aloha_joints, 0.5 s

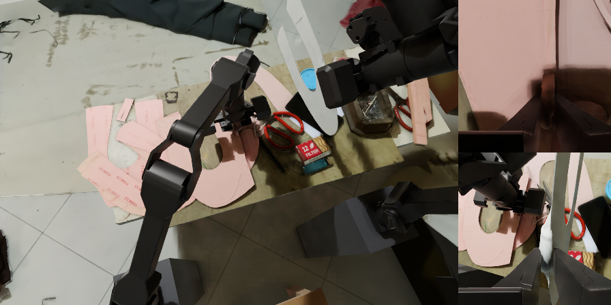R joints 31 76 101 -84 -1 23, 238 -166 328, 43 28 -86, 19 -96 -22, 7. L joints -42 141 122 -70 3 -41, 347 -21 29, -2 -6 -100, -2 -100 6, 7. Camera 12 102 750, 35 -11 -93, -30 -95 0
[-0.736, 2.454, 2.135, -1.230, 0.060, -0.714, 0.08, 0.534, 1.332, 1.765, -1.460, -0.022, 0.400, 0.08]

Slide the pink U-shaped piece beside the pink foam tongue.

[-0.736, 2.454, 2.134, -1.229, 0.059, -0.716, 0.23, 0.534, 1.332, 1.765, -1.460, -0.022, 0.400, 0.00]
